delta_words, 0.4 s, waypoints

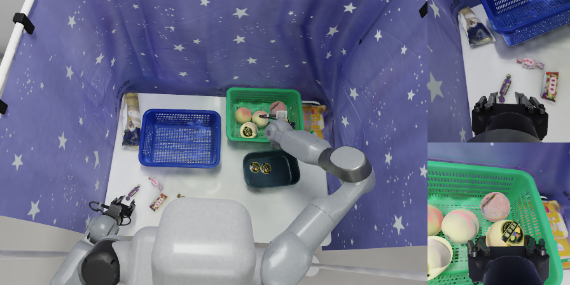R 330 1344 577, 23 85 47, 97 -21 -10, 75. L -357 1352 229, 5 83 55, 92 17 -35, 42. Camera 1416, 1 94 34, 100 -1 0

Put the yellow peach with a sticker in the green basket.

R right 8 down 31 near 2 tipaway 0 close 7 L right 0 tipaway 0 close 1
